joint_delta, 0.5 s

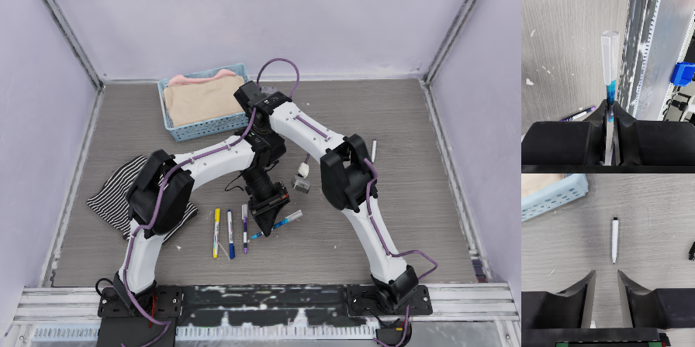R joints 37 138 124 -53 17 37, 447 -2 70, 47 1 -88, -5 -100 -3, 34. L joints -45 121 92 -69 46 34, 163 -14 89, -58 -44 -69, -74 -8 67, 8. Camera -159 -9 949, 49 1 -87, 0 -100 -2

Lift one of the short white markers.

R497510479543534496501 L460459475505382709492
